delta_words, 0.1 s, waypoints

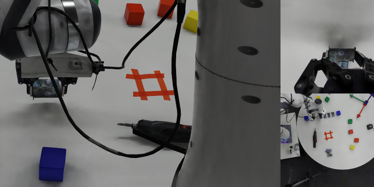R -89 663 613, -1 100 -1, -98 -1 -21, 64. Camera 701, 14 71 69, 98 -20 0

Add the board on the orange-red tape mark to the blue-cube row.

R right 3 down 28 near 1 cw 2 tipright 1 close 40
